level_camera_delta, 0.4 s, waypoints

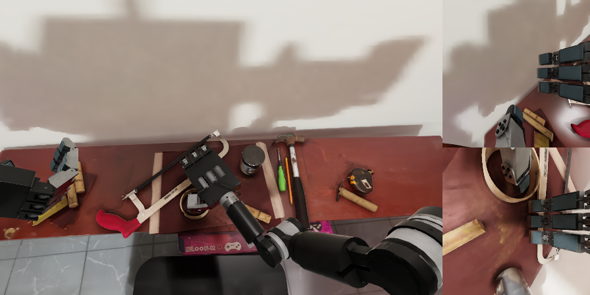R -33 724 254, 7 100 -1, -5 0 -100, 28, tips -112 -68 128, -100 -101 128, -76 -118 128, -53 -137 120. L -389 494 225, -29 37 89, 96 5 29, 65, tips -111 58 136, -124 131 137, -98 149 137, -75 170 129. Base. Camera 734, 5 87 49, 100 -6 0

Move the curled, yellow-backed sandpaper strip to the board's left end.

R499428503501500500499t500500500i500500500m500500500r500500500 L500500500500500500499t500500500i500500500m500500500r500500500
